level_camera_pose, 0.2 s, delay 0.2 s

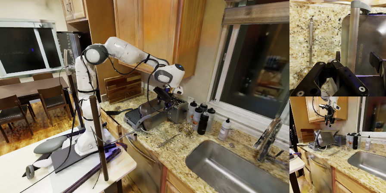R 129 510 878, -24 94 26, -62 -35 71, 55. Camera 1089, 0 44 90, 100 0 0
R532627469476594526438465571055

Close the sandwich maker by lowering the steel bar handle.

R528641474478595524438467571051
